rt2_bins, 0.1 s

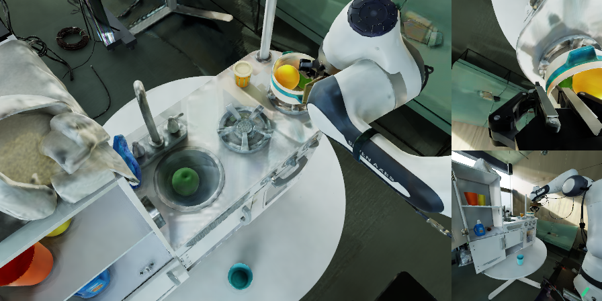R 703 -259 524, 28 -33 -90, 77 64 0, 26. Camera 442 263 1177, 35 -29 -89, -64 -77 0

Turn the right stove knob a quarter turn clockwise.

0 127 128 135 128 129 128 182
